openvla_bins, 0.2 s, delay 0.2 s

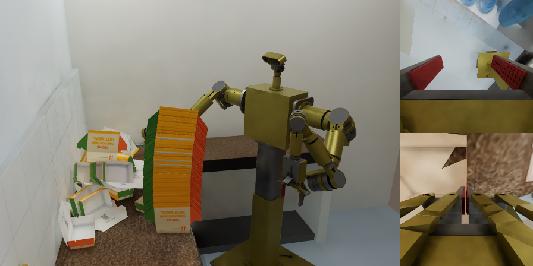R -208 334 2053, 25 96 11, 47 -22 85, 1. L 387 289 1557, 1 94 34, -64 -25 73, 83. Base. Head -15 30. Camera 1065, 0 -94 -34

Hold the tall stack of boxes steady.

133 125 126 127 128 128 3 128 128 128 128 128 128 255 128 128 128 128 128
